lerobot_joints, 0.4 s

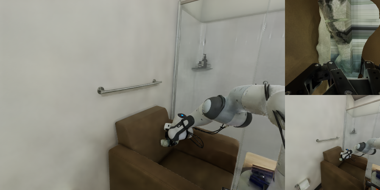R joints -45 98 19 -47 -26 166 -96, 654 -437 -236, 38 -16 -91, -86 30 -41, 38. Camera 126 529 456, 64 -74 -23, -75 -66 2
{"j1.pos": -45.4, "j2.pos": 98.2, "j3.pos": 19.0, "j4.pos": -46.6, "j5.pos": -26.4, "j6.pos": 165.9, "j7.pos": -96.3, "grip.pos": 44}

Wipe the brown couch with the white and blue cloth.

{"j1.pos": -42.3, "j2.pos": 100.2, "j3.pos": 19.4, "j4.pos": -53.8, "j5.pos": -16.7, "j6.pos": 174.1, "j7.pos": -94.3, "grip.pos": 1}
